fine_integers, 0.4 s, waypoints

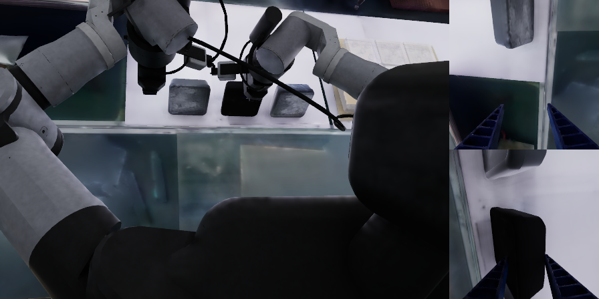R 534 -46 98, 25 12 -96, 97 0 26, 45. L 475 208 202, 24 -1 -97, -97 0 -24, 55. Camera -6 200 867, 41 -20 -89, -8 -98 18
53443,-4586,9799,21197,21438,4023,4502,47544,20804,20158,-20960,21029,-2603,5539

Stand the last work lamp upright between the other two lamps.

53388,-4776,9609,21182,21425,3987,5534,47543,20799,20159,-21021,21069,-2594,5561
